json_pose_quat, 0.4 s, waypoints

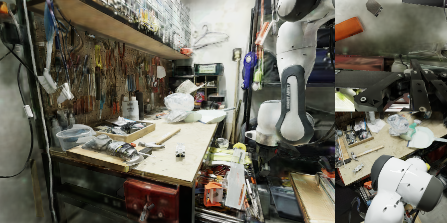R 244 -291 -168, 2 -5 -100, -12 99 -5, 0. Camera 297 484 252, 47 -87 -17, -88 -47 -1
{"arm": {"position": [0.244, -0.291, -0.168], "rotation": [0.010, -0.060, 0.998, -0.024], "gripper": 0.000}}

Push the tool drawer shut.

{"arm": {"position": [0.259, -0.289, -0.168], "rotation": [0.006, -0.057, 0.998, -0.024]}}
